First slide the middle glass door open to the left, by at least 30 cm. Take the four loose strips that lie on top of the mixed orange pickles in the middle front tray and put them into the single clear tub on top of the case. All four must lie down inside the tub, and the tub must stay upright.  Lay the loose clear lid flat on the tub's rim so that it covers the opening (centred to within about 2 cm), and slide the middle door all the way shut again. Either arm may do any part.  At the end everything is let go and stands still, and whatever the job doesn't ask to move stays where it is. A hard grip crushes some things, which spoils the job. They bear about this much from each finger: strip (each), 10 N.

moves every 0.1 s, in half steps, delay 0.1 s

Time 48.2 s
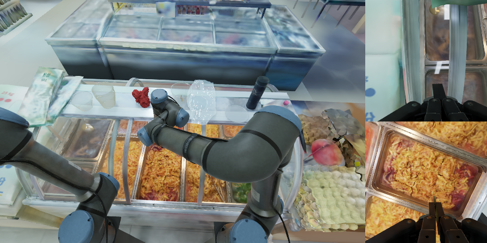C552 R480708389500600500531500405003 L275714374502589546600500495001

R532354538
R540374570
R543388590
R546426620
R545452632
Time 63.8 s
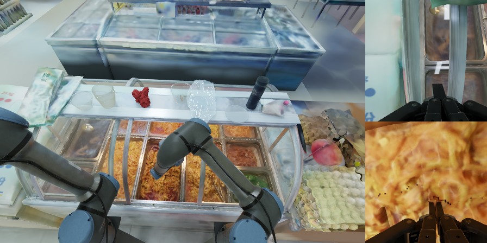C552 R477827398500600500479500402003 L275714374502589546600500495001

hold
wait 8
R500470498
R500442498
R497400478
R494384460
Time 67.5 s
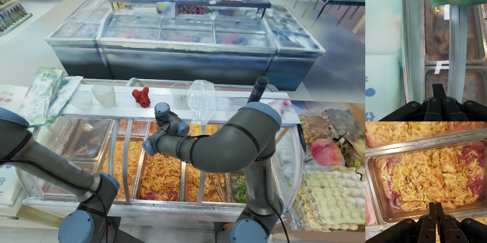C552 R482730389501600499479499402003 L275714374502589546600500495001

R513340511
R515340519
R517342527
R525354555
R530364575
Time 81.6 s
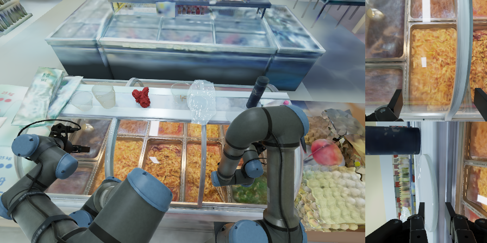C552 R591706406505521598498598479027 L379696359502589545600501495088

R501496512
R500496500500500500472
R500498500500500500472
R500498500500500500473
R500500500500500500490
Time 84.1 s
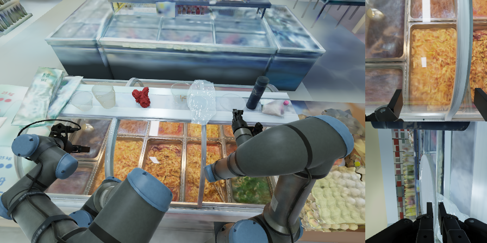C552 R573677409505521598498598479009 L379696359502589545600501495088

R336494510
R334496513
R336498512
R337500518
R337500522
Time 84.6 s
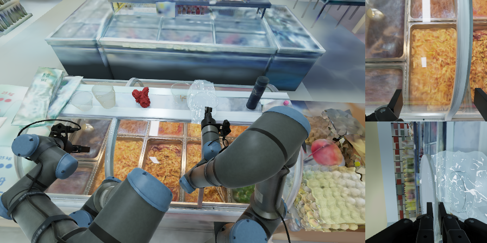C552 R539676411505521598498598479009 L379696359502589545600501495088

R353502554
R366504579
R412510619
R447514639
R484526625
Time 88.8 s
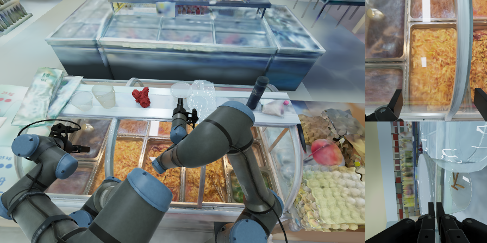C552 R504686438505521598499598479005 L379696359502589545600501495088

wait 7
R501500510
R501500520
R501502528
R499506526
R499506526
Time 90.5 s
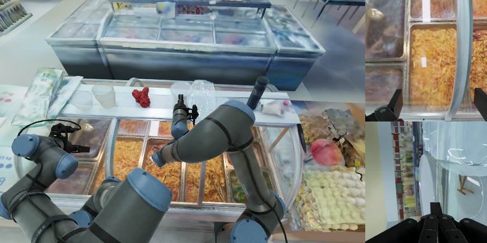C552 R505686445505521598498598479000 L379696359502589545600501495088

R498502500
R500502500
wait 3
R499496476
R498492452
R498462426488500501540
R502438418476500501540
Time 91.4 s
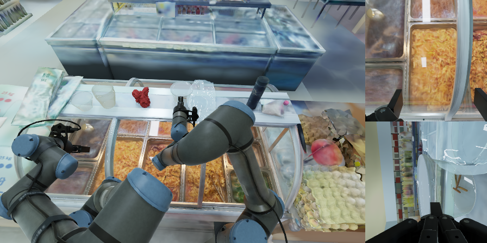C552 R504686440505522597499598478000 L379696359502589545600501495088

R505408412462500504540
R506402416456500504540
R506412432462500504540
R505432448470500504540
R501464474486500501534
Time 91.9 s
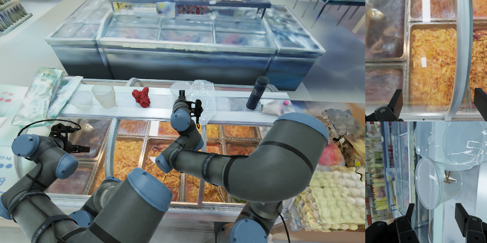C552 R506668422505549587498587451059 L379696359502589545600501495088

R499482488494500502521
R498498500500500500508
hold
hold
hold
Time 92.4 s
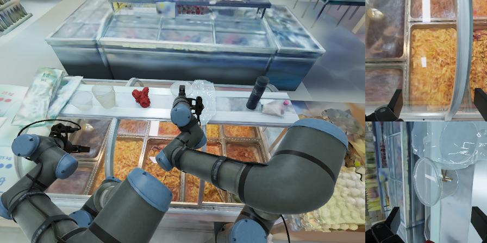C552 R506665420504553585497585447087 L379696359502589545600501495088

hold
hold
hold
hold
hold
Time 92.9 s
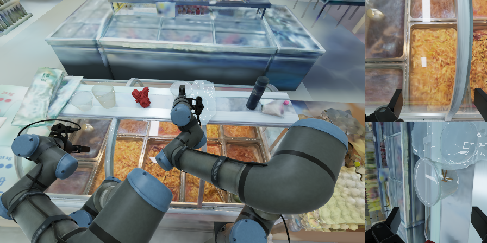C552 R506665420504553585497585447087 L379696359502589545600501495088

hold
hold
hold
hold
hold
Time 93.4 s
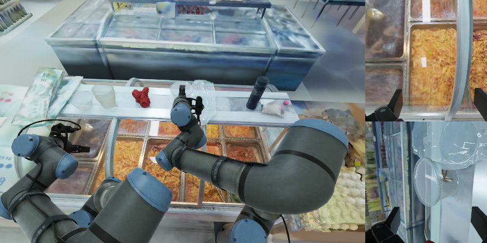C552 R506665420504553585497585447087 L379696359502589545600501495088

hold
hold
hold
hold
hold
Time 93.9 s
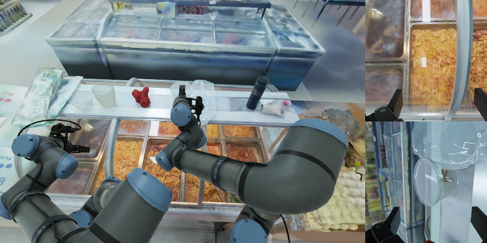C552 R506665420504553585497585447087 L379696359502589545600501495088

done
